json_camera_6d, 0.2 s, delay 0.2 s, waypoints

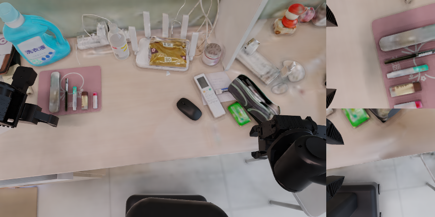R 308 121 734, 0 32 95, -6 95 -32, 54. L -418 49 763, -3 29 96, 99 15 -1, 94. Camera 849, -1 -32 -95
{"right": {"position": [0.308, 0.121, 0.734], "rotation": [0.998, 0.054, -0.022, -0.058, 0.947, -0.316], "gripper": 0.054}, "left": {"position": [-0.418, 0.049, 0.763], "rotation": [0.145, -0.946, 0.292, 0.989, 0.147, -0.014], "gripper": 0.094}}

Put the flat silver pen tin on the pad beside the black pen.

{"right": {"position": [0.308, 0.121, 0.734], "rotation": [0.998, 0.053, -0.022, -0.057, 0.947, -0.317], "gripper": 0.053}, "left": {"position": [-0.391, 0.085, 0.752], "rotation": [0.222, -0.925, 0.307, 0.975, 0.210, -0.073], "gripper": 0.094}}
